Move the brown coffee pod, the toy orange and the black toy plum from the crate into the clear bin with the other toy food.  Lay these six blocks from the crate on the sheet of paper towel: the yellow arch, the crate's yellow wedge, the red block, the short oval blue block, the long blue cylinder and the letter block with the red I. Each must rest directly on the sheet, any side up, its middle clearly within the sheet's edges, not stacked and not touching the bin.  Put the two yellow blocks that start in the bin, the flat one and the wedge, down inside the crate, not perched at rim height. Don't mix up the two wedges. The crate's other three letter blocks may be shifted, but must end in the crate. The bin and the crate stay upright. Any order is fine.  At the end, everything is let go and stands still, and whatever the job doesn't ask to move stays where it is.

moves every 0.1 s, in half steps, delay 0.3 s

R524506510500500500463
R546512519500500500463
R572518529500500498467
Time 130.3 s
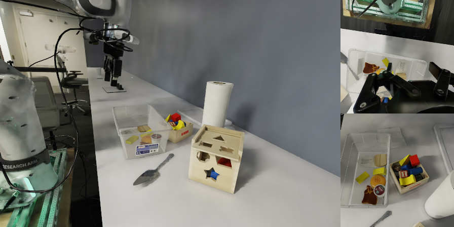C519 R438534421484599498444493582087e355458351

R592522535500498498477
R602522537498498498487
R608522537
R610522537
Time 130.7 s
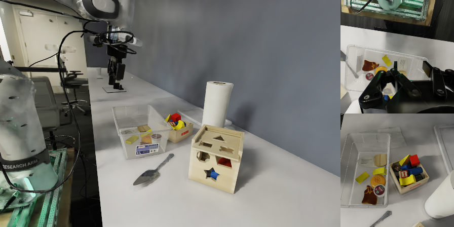C519 R443536424485599498444493582058e359456353

R610522537
R586514527
R586514527
R590514529498496498500
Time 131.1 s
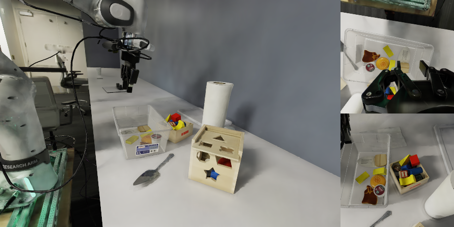C519 R455541429486599498444494583050e370452360

R600518531500496496500
R580514525
R584518525
R588520527498496498500
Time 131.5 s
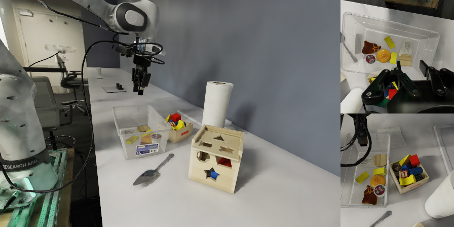C519 R466544434486599498444494583050e381450367

R600522531498496496500
R582516525
R584520527
R590522529
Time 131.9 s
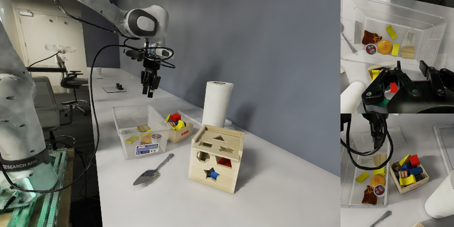C519 R476547438487599498444494582050e390451373

R600524531500496496500
R582520525
R584524525
R588528527
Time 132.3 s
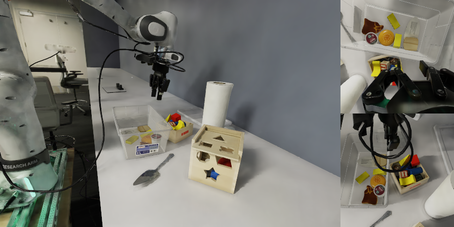C519 R486551442488599498443495582050e399452378

R598530531498496496500
R582524525
R578528525
R570530523
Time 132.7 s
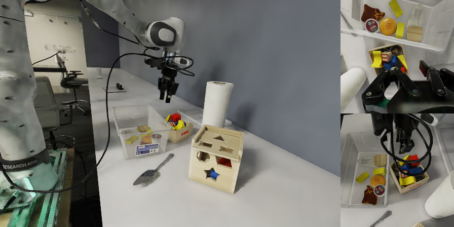C519 R496555446489599498443495582050e408455383

R566528521
R562526517
R556522513
R544512508
